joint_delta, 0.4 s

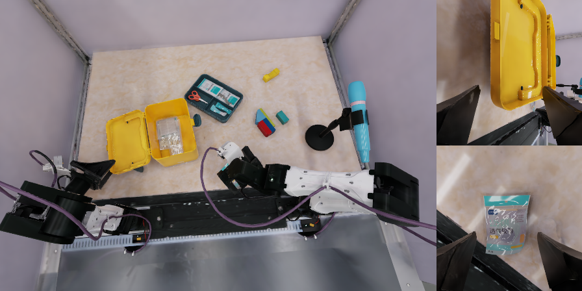R joints 68 70 31 -16 18 22, 137 -71 45, 48 40 -78, 65 -76 1, 90. L joints 71 85 34 -59 73 43, 184 375 95, 87 -40 -29, 9 -46 89, 89. Camera -36 -3 840, 34 -1 -94, -8 -100 -2

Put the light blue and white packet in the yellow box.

R493531470564491490499 L500500500500500500501
